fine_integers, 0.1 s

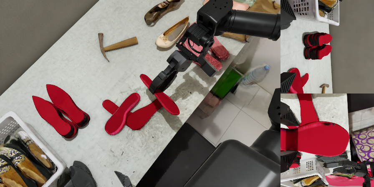R 337 -149 199, 0 80 -60, 22 58 78, 57. L 261 232 145, 94 -15 -29, -15 -99 2, 108. Camera 235 46 958, 18 -18 -97, -72 -69 0
33667,-14921,19873,-3000,-27034,-13533,5724,26083,23177,14465,24432,-1683,18020,10780

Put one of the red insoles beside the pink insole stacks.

32974,-16925,22310,-2649,-25946,-15512,4138,26083,23177,14465,24432,-1683,18020,10780
